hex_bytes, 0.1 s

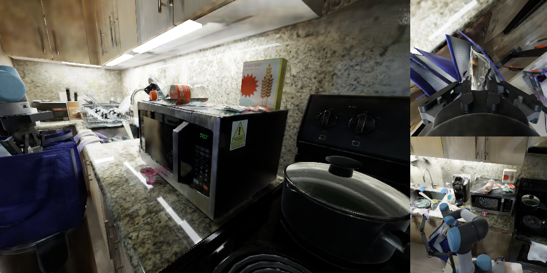R -611 249 545, 9 100 2, 11 1 -99, 35. Camera 337, 1 26 96, 100 -4 0

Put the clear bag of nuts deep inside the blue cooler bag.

7E48088AE804816800FFF
